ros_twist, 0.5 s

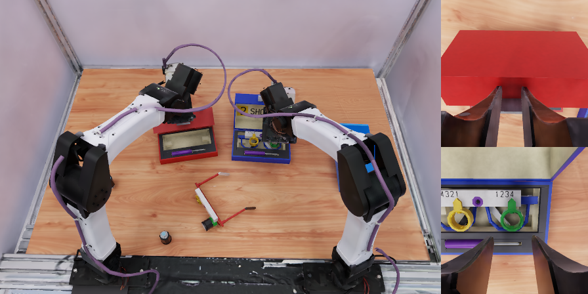R 387 -150 78, 52 -4 -85, -5 -100 1, 44. L 417 140 147, 64 13 -75, 19 -98 -1, 21. Camera -184 -10 942, 53 3 -85, 3 -100 -2

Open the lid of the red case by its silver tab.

right_twist: {linear: {x: 0.000, y: 0.000, z: 0.000}, angular: {x: 0.00, y: 0.00, z: 0.00}}
right_gripper: {position: 0.045}
left_twist: {linear: {x: 0.007, y: 0.000, z: 0.005}, angular: {x: 0.00, y: -0.03, z: 0.01}}
left_gripper: {position: 0.020}
